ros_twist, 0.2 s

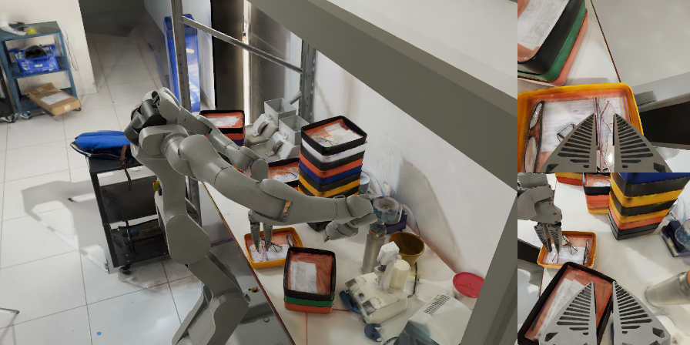R 486 -272 231, 6 56 -83, 99 -11 1, 29. L 312 -54 55, -11 -37 -92, -97 26 1, 28. Camera -240 -1385 1410, 31 77 -56, 93 -37 0

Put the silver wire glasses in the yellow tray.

right_twist: {linear: {x: 0.000, y: 0.000, z: 0.000}, angular: {x: 0.00, y: 0.00, z: 0.00}}
right_gripper: {position: 0.030}
left_twist: {linear: {x: 0.009, y: 0.007, z: 0.184}, angular: {x: 0.16, y: -0.06, z: -0.54}}
left_gripper: {position: 0.031}
